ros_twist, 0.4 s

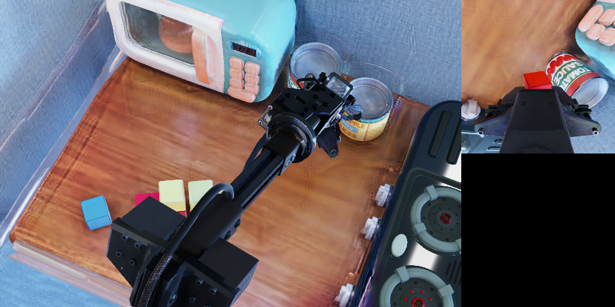R 466 -26 71, 38 8 -92, 67 66 34, 33. Camera 15 -130 862, 41 21 -89, 45 -89 0

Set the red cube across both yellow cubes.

twist: {linear: {x: -0.001, y: 0.001, z: -0.003}, angular: {x: 0.00, y: 0.01, z: 0.00}}
gripper: {position: 0.000}
